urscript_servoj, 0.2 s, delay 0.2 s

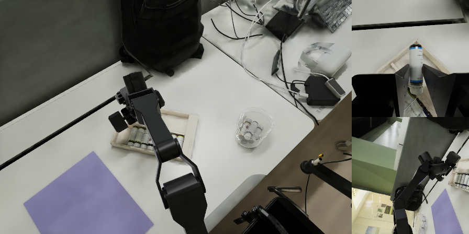R joints -19 147 122 -33 -8 -12, 590 -182 63, 55 -5 -84, -8 -100 0, 19. Camera 155 2 772, 39 -34 -85, -66 -75 0
servoj([-0.3356, 2.5671, 2.1329, -0.5680, -0.1344, -0.2177])
rq_move(197)

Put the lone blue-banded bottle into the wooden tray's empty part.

servoj([-0.3533, 2.6119, 2.2055, -0.5790, -0.1579, -0.2655])
rq_move(213)
